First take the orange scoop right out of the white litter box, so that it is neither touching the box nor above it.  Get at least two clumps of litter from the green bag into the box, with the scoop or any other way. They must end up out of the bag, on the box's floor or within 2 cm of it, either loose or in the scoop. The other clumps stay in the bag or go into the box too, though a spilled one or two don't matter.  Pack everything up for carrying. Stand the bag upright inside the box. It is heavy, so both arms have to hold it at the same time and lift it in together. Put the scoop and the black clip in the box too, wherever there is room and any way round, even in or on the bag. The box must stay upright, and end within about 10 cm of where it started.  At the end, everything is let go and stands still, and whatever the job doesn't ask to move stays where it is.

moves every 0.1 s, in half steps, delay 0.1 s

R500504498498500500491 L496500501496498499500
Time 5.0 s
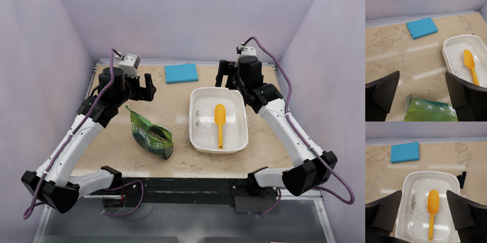C561 R545656389488543589599514506088 L462654376535540585594489467089

R501508496496500499491 L493500503490496498500
R500518492492500498483 L483498504479488493500
R498528489490500498489 L475492509472482489500
R500542484484500498481 L468494507465478484500
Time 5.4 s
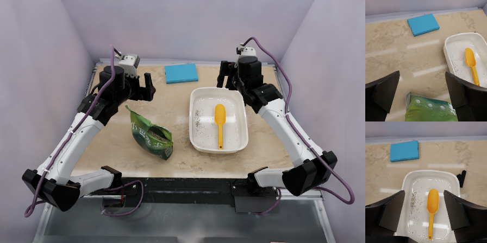C561 R546657389489545589599514506074 L461654376532544584595487470089

R501554480478502497488 L467504502459476482500
R498566475474502498489 L468520495453476481500
R497572470470502497500 L471530491449476480500
R495578468468502497500 L472540487449476480500
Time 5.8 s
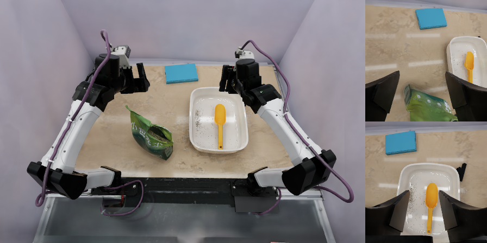C561 R546663386490552585599512504058 L455654379525556579596477486089

R494578464468502497500 L473546483449476480500
R492578463468502497500 L478550478452476478500
R495576462468502497500 L481550477452474478500
R495574462468502497500 L486548474452474478500
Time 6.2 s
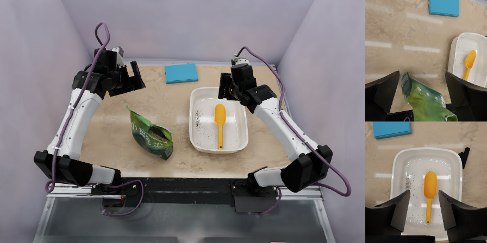C561 R547672383492563577599511502057 L450660379520570568595470503089

R495574460468502497500 L488546473452474478500
R493574459468502497500 L490544471452474478500
R494574457468502497500 L491546467452474478500
R494572457468502497500 L492544465452474478500
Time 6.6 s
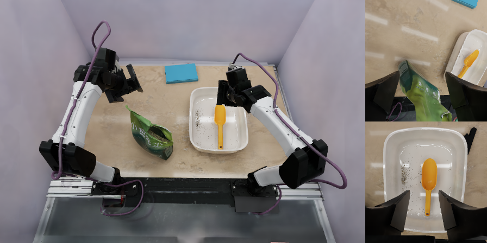C561 R546682378494573568600508499057 L446668377517583553591466523089

R496572458468504495500 L492544465452474478500
R496570456468504495500 L491542467452474478500
R496570456466504494500 L491544469452474478500
R496570454466504494500 L492546471452474478500
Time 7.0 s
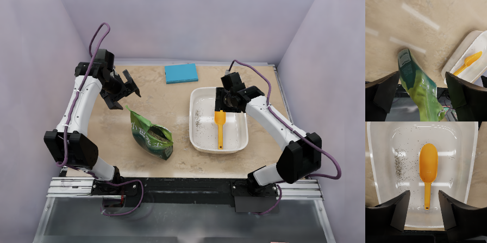C561 R546692373497583555600505497057 L443677373518592534583467545089

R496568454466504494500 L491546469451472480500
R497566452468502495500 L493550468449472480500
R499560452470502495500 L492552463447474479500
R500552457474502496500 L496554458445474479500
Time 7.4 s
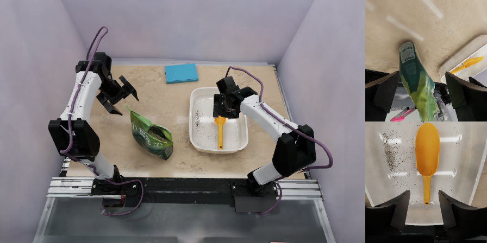C561 R546702368500590543600502495057 L440685372521596517574472562089

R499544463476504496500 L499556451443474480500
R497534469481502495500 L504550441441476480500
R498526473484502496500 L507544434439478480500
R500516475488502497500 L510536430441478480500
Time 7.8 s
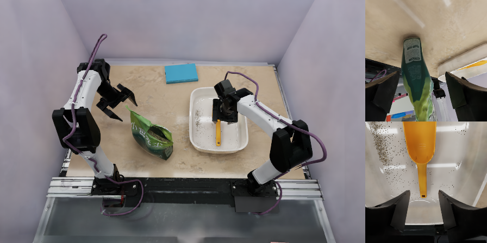C561 R546707365502594534600501494057 L438694369527596499564483574089

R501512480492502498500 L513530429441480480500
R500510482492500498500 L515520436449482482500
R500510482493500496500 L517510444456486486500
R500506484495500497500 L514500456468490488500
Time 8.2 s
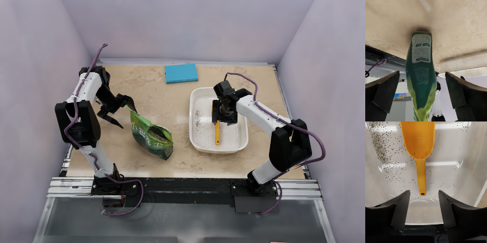C561 R546708364502594533600501493057 L438700363533593482558495581089

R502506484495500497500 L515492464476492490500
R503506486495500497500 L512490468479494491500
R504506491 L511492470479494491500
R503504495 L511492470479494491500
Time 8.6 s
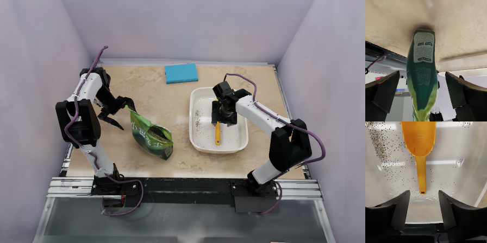C561 R545709363502595531600500493057 L438700361534592479556497582089

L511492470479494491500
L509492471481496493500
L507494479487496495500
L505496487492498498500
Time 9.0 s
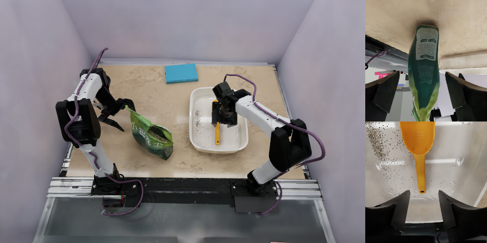C561 R546709362503595530600499493057 L439700359537589474555501584089

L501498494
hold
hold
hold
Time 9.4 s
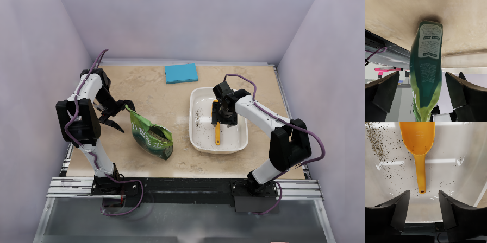C561 R546709362503595530600499493057 L440700357538588472554503584089

hold
R498502510 L506500499500500498500
R496504518 L515500495499500494500
R491512537 L534498487493498486500
R486514558 L550498479489496477500
R482522568507500504500 L559494477486496472500
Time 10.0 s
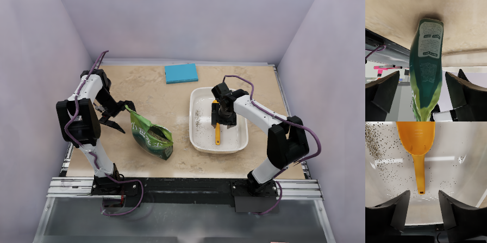C561 R545712362505596526600497493057 L441700356541586470553504585089

R482528570511500505500 L566490474485496468500
R487534555513498507500 L565486476484498465500
R492538543511498507500 L562484473482498463500
R496540534509498506500 L557482474482500463500
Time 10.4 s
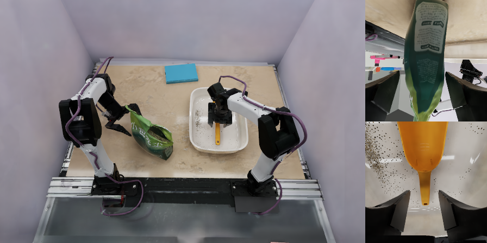C561 R543719368505597526600497494057 L449699352553577465551503586089

R500544525507500504500 L556482472482502463500
R501534523505500505500 L546482478489504469500
R501524523507500506500 L539482482492504473500
R498508524507500506500 L526486488496504481500
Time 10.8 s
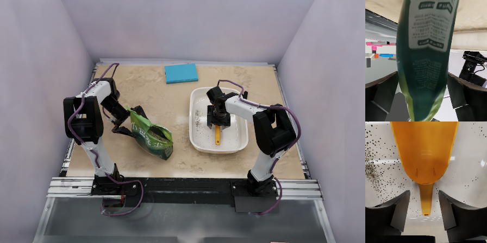C561 R543726368505597526600497494057 L455698349564566460550504586089

R499502520507498506500 L518488492499504487500
R500498518505498505500 L512492491498504489500
R503498515505498503500 L510494492500504492500
R503498513 L511494490499504494500
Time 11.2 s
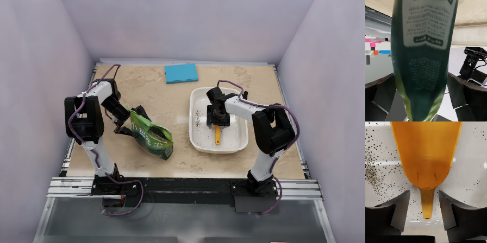C561 R542727369504596527600498493057 L457697349567562460550502586089

R503498513 L508494492499504494500
R501496513 L508496492499504496500
R500496508 L505496495
R499496506503500503460
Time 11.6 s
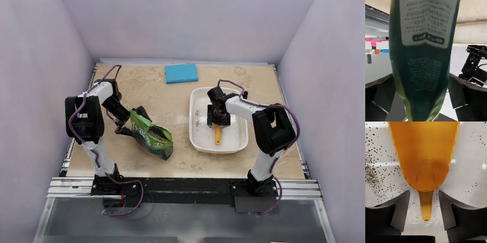C561 R543727371504596529600498494057 L458697348568561459551501586089

R497496503503500503460
R498498501503500503460 L500500500500500502460
R498498500502500500479 L498502500501500504460
R498498500502500500479 L498502501501500504460
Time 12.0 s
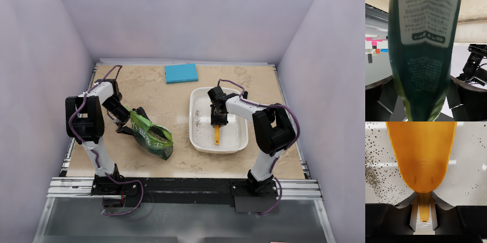C561 R543727371503596529600499494022 L458696348568560458552501585076

R498498500502500500479 L498502501501500504460
L498502501501500504460
L498502501503500505460
hold
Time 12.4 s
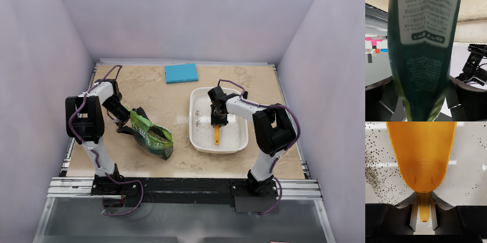C561 R543727371503595530600499494022 L458696348568560458552501586074

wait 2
R500484500 L500498498505500505490
R502470500 L503496497504500507490
R502436500 L510490492509498514490
R501400502 L517482488510498517490
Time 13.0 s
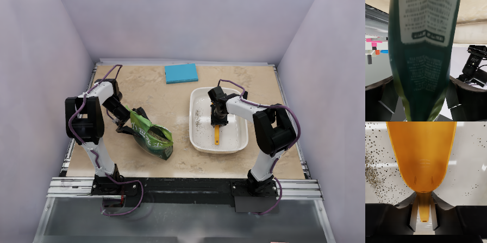C561 R543727371503595530600499494022 L458696348566562459552502586074

R507372506 L525474481513496522490
R513358505 L527470480514494526490
R547380491 L506478485510482521490
R579404479493500496490 L483486492505472514490
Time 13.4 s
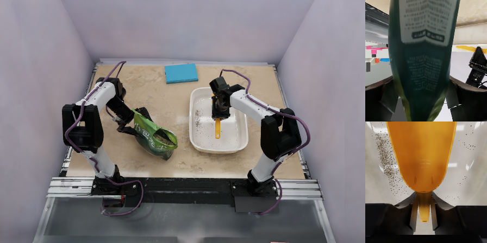C561 R543710374501594534600501494022 L462693345559572464552501586074

R609432472489498495490 L464494498499462506490
R622446471490496498490 L454496502497460503490
R623456474492494498490 L454500506499464498490
R623468474496490499490 L455504510501470494490
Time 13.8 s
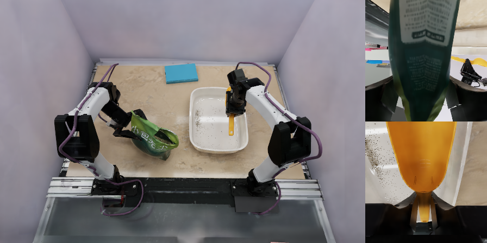C561 R559701372503595532599500490022 L459692343562574472538503592074

R622482469494488499490 L456512514499480485490
R621496465492488500490 L457518517499488479490
R618502468492486500490 L461520518502496476490
R616506470494486501490 L467520517502498476490
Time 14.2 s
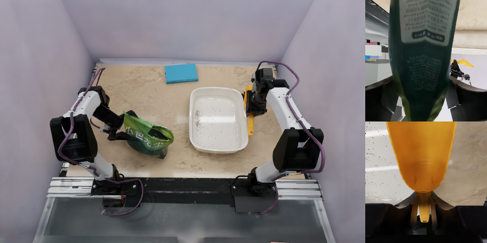C561 R580698370504595532599500488022 L452694343568569477528505596074

R614516471496484501490 L476514513504500482490
R609524474497484503490 L483510510507500487490
R595540481500484502490 L488504509508500492490
R580554492501484502490 L492504508506500493490
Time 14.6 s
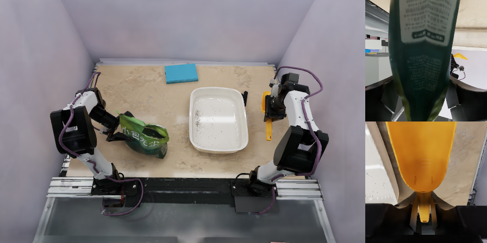C561 R600700364505595530599499487022 L449696344573563475529504596074

R549582501501484502490 L491502510505498495490
R527600508501486504490 L493502511503496495490
R511602515501490502490 L494502509503496497490
R506594520505492503490 L494500509503496497490
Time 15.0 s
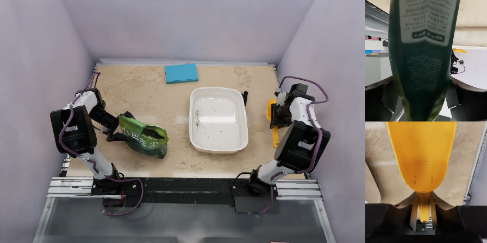C561 R607713361503596528600499491022 L449696344574563475530503595074

R509574525508496502490 L496500509503496497490
R507558524508496500490 L496500509
R507538522508498500490 L498500508
R506528520506498501490 L500500508
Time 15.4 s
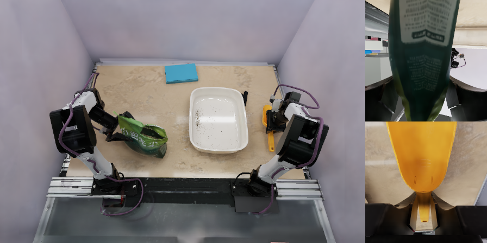C561 R608724361502596528600500493022 L448696344574562476529502596074

R503516515 L501500506
R502512511 L501500506
R499510506 L501500506
R499508504 L501500506
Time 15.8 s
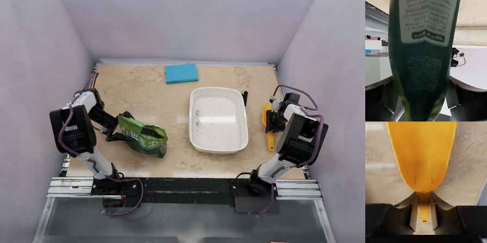C561 R608726363504595531600499493022 L448696344575562476529502596074

R498508501 L501500504
R498510501 L501500504
R498508501501498504529 L501500504
R499502504503498503529 L501500504
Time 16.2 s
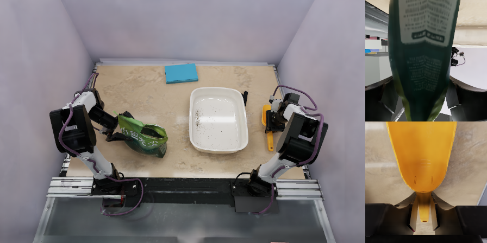C561 R608727363502595530600500493022 L448696345575562477528502596074

R501498504506498501527 L501500504
L501500504
L501500504
hold
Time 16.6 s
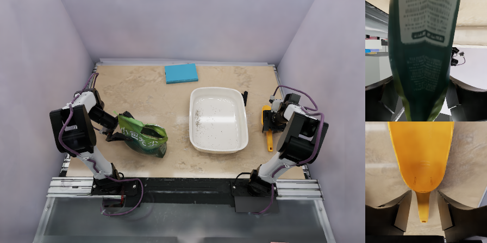C561 R608727364501595532600501494050 L448696345575562477528502596074

hold
R500496500
R500496500
R502494500
